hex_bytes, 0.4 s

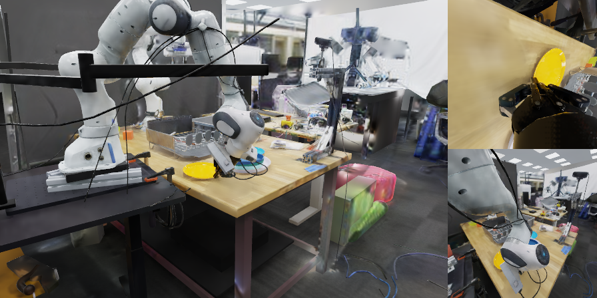R -31 460 1181, -43 79 44, -55 -62 56, 4. Camera 476, 0 28 96, 100 0 0

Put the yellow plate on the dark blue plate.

8029A55E273B7FF806FFF
